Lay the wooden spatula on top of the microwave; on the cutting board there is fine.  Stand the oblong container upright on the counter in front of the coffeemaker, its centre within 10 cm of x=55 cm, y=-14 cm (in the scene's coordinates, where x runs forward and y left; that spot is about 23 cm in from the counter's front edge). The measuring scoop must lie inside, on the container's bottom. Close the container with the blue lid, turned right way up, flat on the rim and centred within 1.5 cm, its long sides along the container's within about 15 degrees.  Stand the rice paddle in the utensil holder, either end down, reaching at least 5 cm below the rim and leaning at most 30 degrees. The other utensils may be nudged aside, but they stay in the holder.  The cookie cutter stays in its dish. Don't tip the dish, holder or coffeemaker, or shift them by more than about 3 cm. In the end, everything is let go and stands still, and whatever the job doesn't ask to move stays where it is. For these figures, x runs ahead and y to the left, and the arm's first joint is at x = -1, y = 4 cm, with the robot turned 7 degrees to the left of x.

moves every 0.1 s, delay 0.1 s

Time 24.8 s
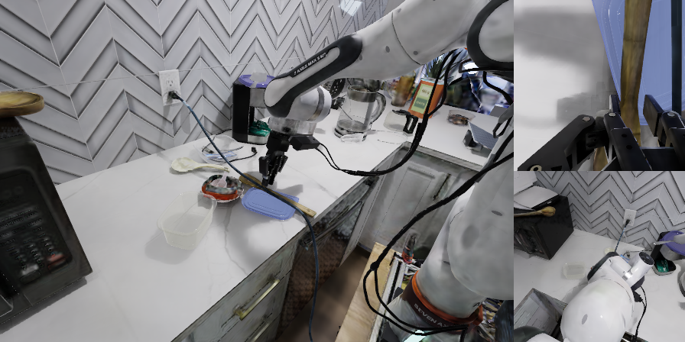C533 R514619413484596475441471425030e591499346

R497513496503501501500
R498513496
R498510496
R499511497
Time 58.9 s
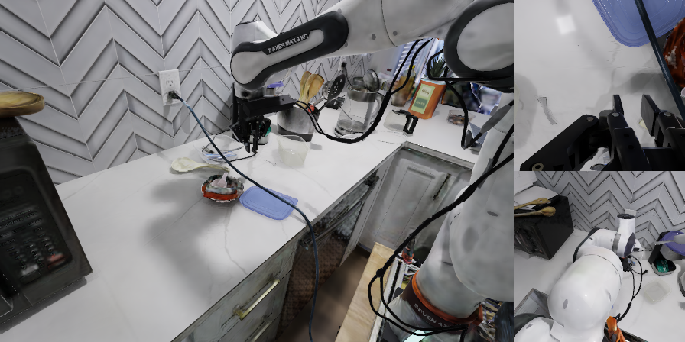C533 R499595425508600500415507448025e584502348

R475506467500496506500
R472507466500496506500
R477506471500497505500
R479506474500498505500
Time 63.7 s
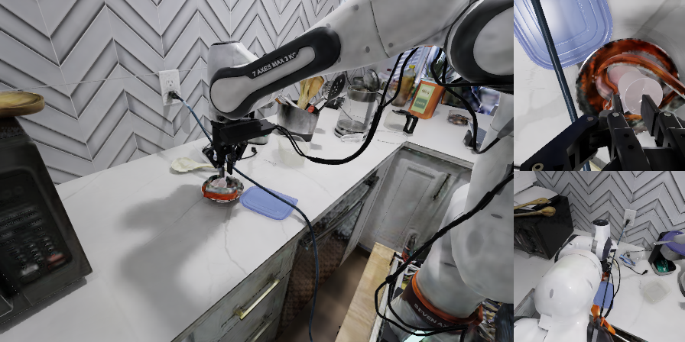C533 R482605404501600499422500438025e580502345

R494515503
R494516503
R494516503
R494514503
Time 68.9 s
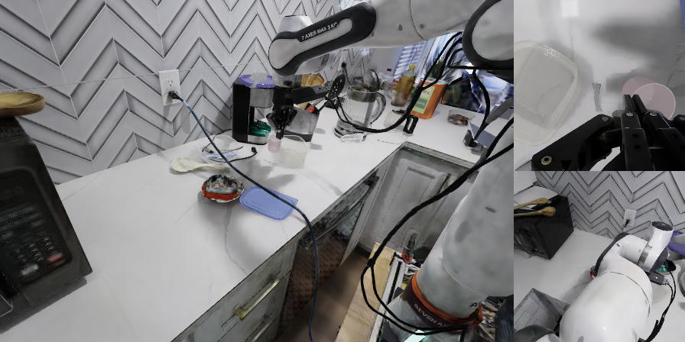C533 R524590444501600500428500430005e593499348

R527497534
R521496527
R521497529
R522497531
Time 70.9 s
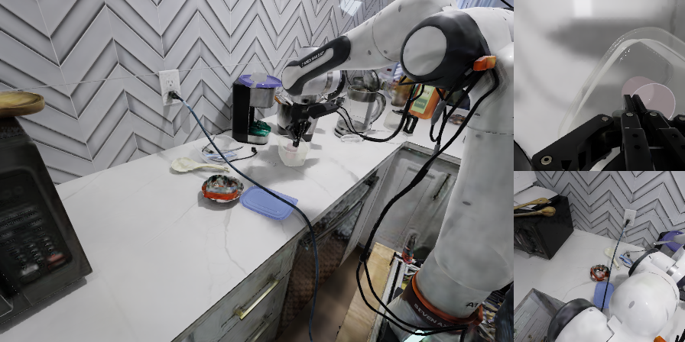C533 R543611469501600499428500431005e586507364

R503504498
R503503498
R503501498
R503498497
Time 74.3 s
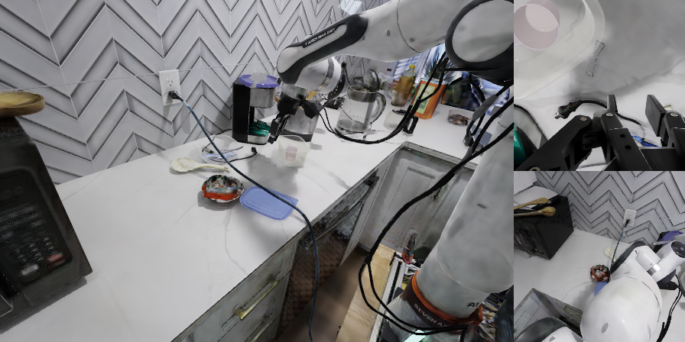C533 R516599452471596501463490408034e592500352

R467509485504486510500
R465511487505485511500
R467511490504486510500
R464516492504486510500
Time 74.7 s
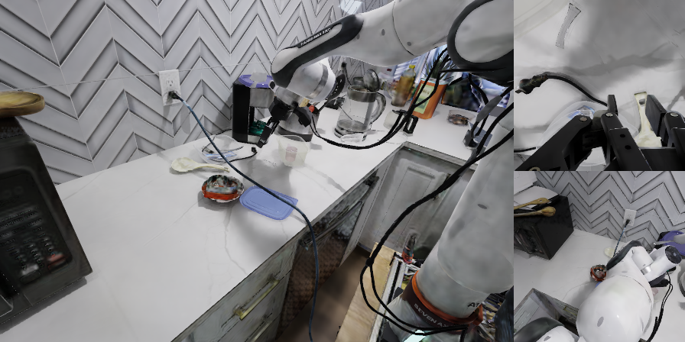C533 R506600446459591499478489403034e591500351

R464518494504486510500
R464519496504487509500
R474515500504491506500
R477513502503492505500
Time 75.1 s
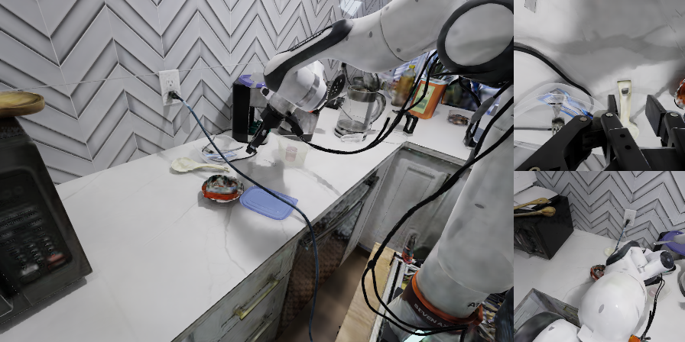C533 R497605442450587495493490401034e588502353

R478509504503493505500
R478507504502493505500
R479507505502494505500
R481507506502495504500
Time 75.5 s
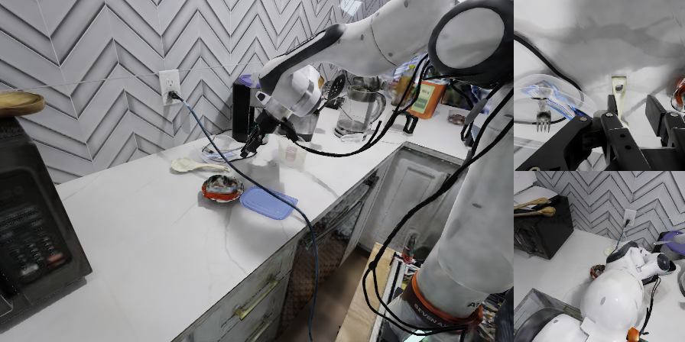C533 R492607440447584493500492400034e586503355

R483507507502496504500
R484506507502496503500
R484506507501496503500
R484505507501496503500
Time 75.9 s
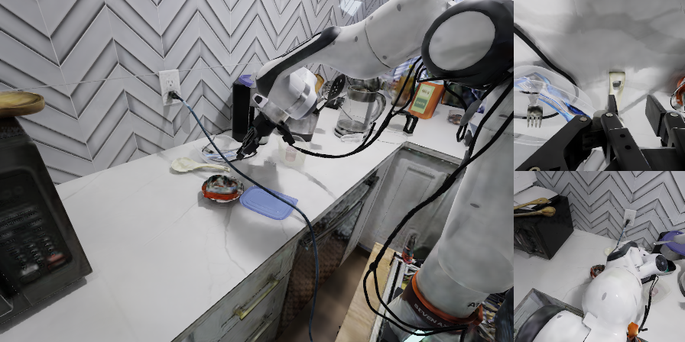C533 R489609439444583492505494400034e584504356

R487504507501497503500
R490503508
R493502508
R494502509
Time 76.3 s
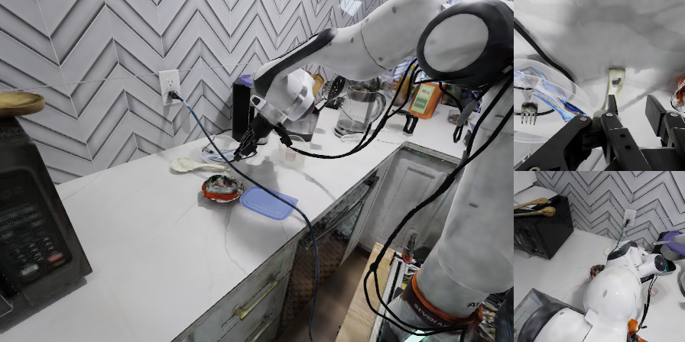C533 R486610438443582491508494400034e583505357

R494501508
R494501508
R494502507
R496502505
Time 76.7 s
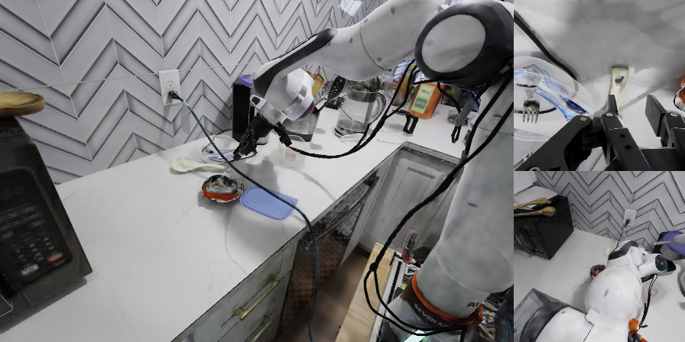C533 R486610439442581491508495400034e583505358

R498502503
R499500501
hold
R500498498
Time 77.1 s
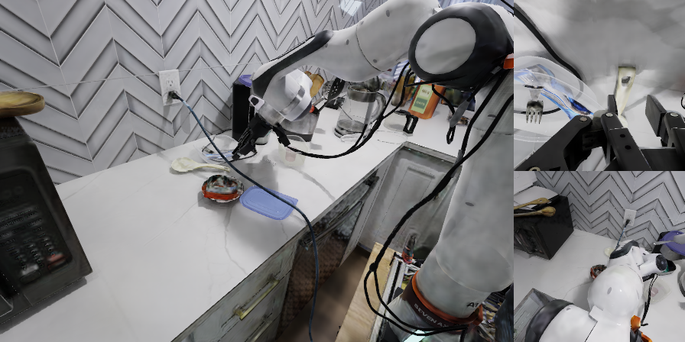C533 R485610441442581491508495400034e582506359

R501499498
R501499497
R501499498
R502499498
R502499498
R501499498
R502499498
R502499498
R502499498
R502499498
R502499498
R502499498
R502499499
R502499499
R502500499
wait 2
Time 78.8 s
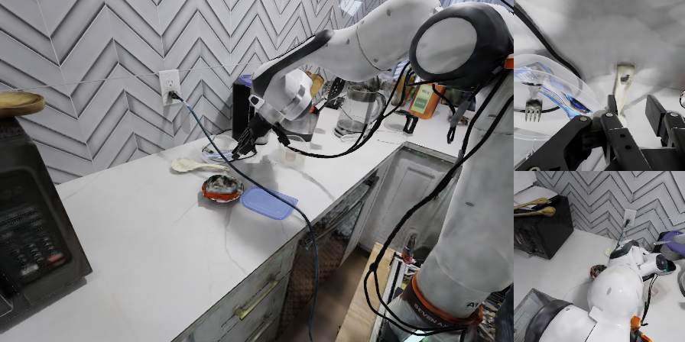C533 R485610441442581491508495400034e582506359

hold
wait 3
R498502499
R497505498501501501500
R495507498
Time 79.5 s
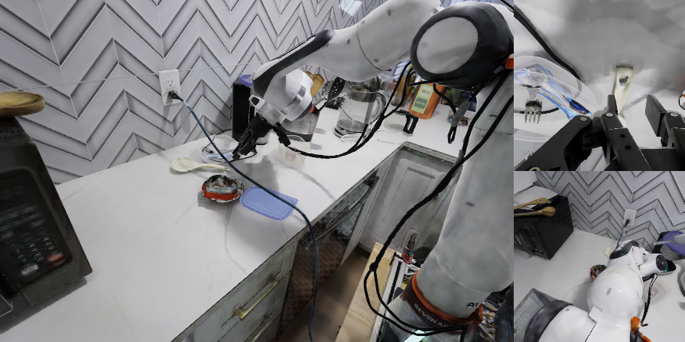C533 R485610440442581491508494400034e582506359

R494509497503501502500
R492510498504502502500
R492511499505502501500
R492512499505502501500
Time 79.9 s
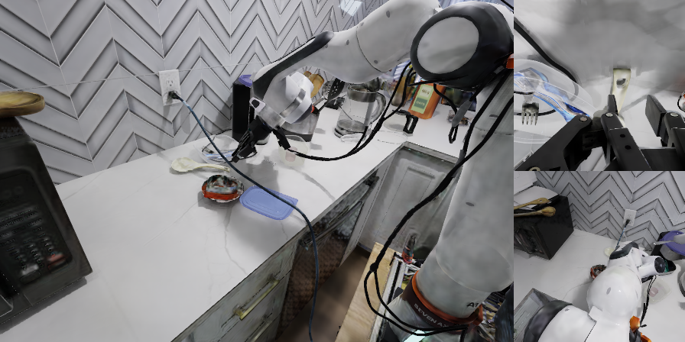C533 R485612439440580492507495400034e582506359

R492510500504501501500
R492510501504501501500
R492510502503501500500
R491512503503501500500
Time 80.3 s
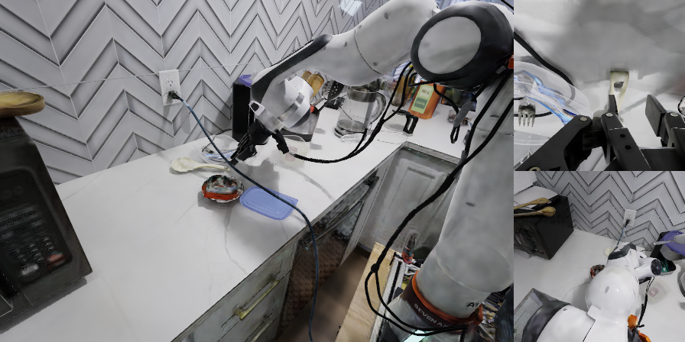C533 R484614438439579493506496400034e582506359

R489513503503501500500
R488515504504501500500
R489515504504501500500
R489515505503501500500
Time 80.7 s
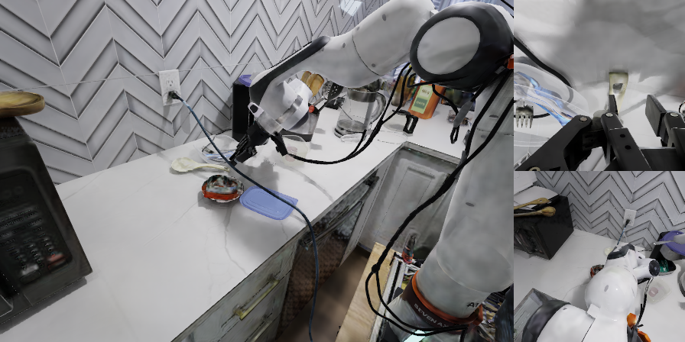C533 R483615437439579494506497400034e581506359

R488515505
R488515506
R487515506
R485515507
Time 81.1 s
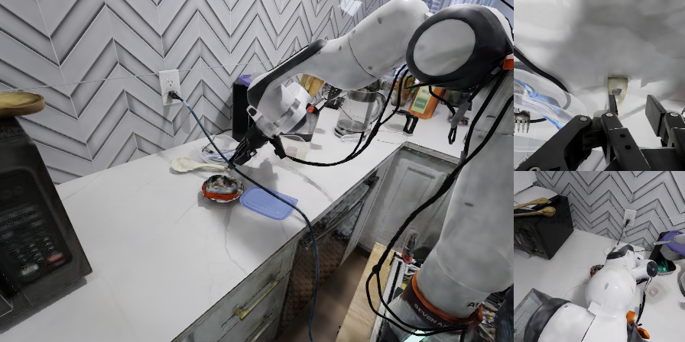C533 R482617436439579495506497400034e580507359

R484515507
R483515508
R484514509
R485514510
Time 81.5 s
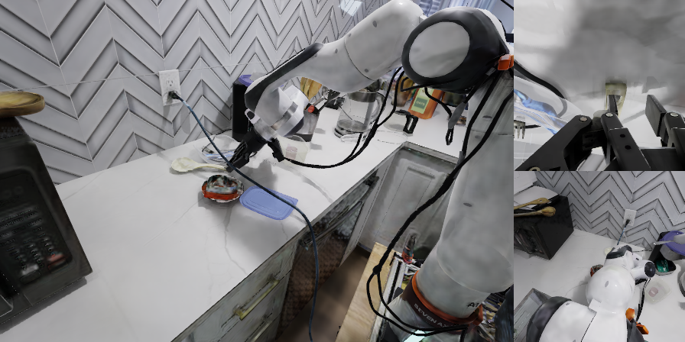C533 R480620436439579495506497400034e579508360

R486515510
R487515510
R488515510
R489518509
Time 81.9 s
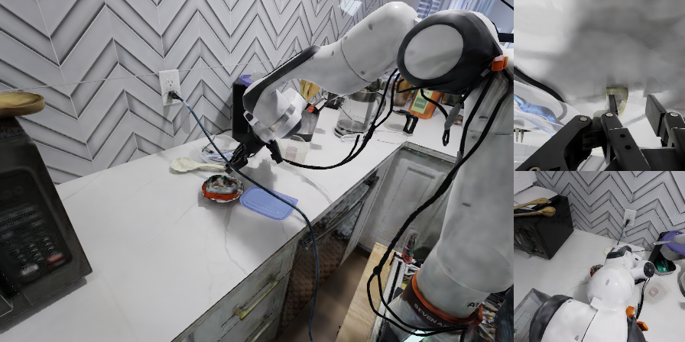C533 R479621436439579495505498400034e578508361

R500500500500500500500
R500500500
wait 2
R500499500
R500498500
R500498500500500500467
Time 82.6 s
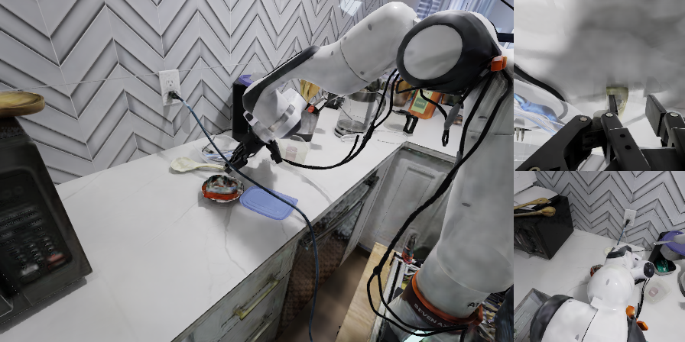C533 R479621436438579495505498400034e578509361

R500498500500500500467
R500499500500500500471
R501500500500500500481
R501500499500500500491
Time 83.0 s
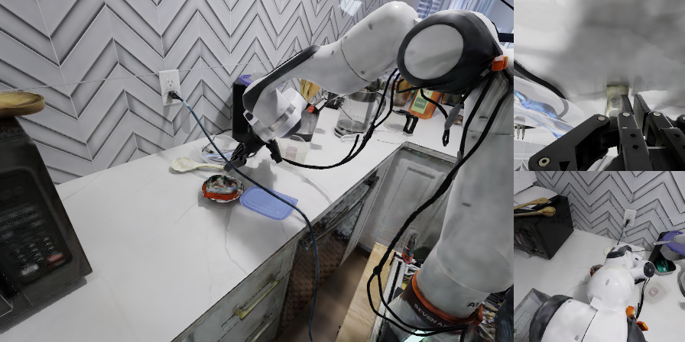C533 R479621436438579495505498400005e578508361

hold
hold
hold
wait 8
R498499503500500499535
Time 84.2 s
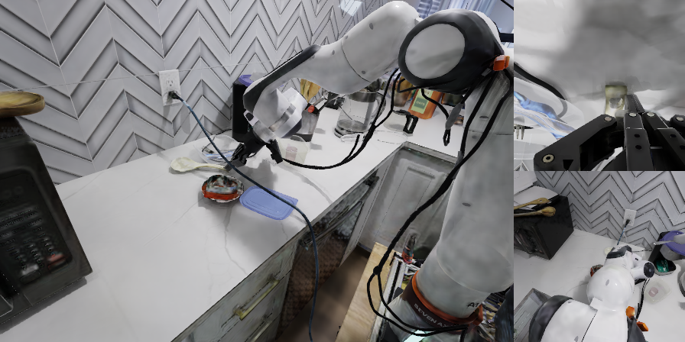C533 R479621436438579495505498400000e578508361

R496498505501500499535
R494497508501500499531
R493497510502500499522
R493497510502501499512
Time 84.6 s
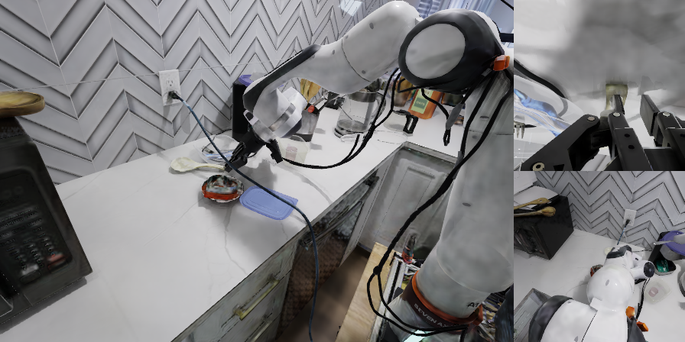C533 R479620436438579495506499400028e578508361

R494499508
R495501507
R495501507
R495501507
R495501507
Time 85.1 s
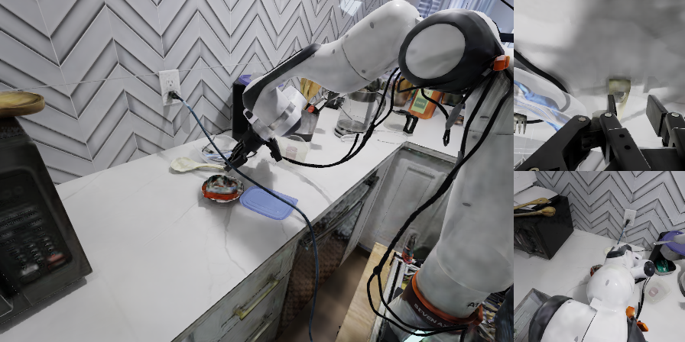C533 R478619437438579496506499400035e578508361

R495502506
R496503505
R496505503
R497505502
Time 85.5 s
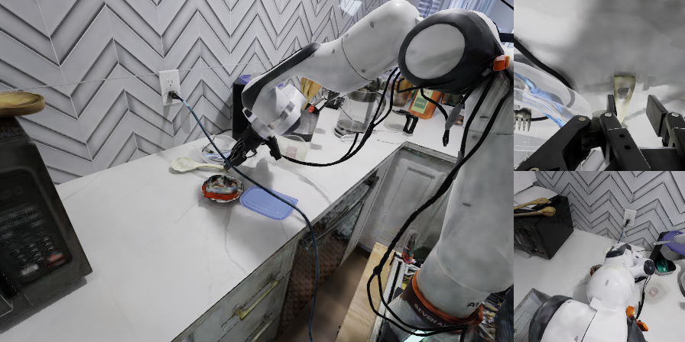C533 R478619438439579497505500400035e578508361

R498504502
R499502501
hold
hold
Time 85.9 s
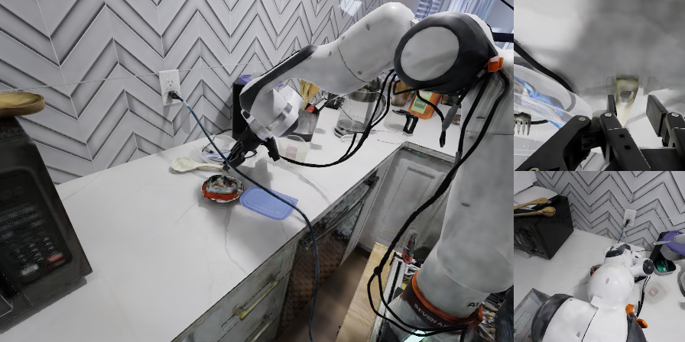C533 R477620438439579497505500400035e577509362

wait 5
R500502500
R498504500
R498505500
R497508501
R497510501
R497508502
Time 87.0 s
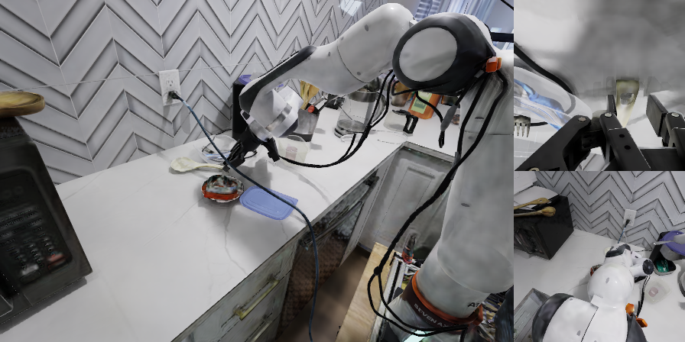C533 R477621438439579497505500400035e576510362

R497509502
R496509502
R496510502
R496511502
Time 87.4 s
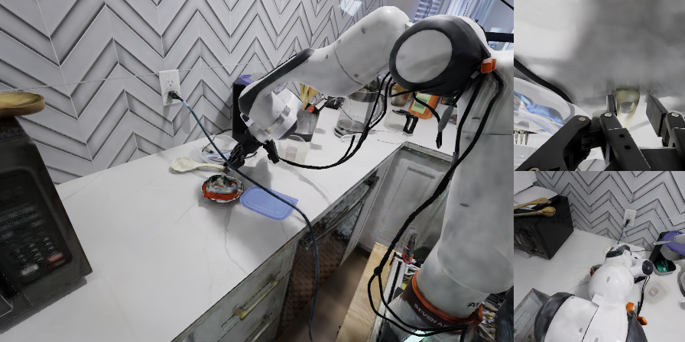C533 R477623438440580497505499400035e576510363

R496507502
R496505502
R500500500500500500500
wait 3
R500499500
R500498500
R500498500500500500465
R500498500500500500465
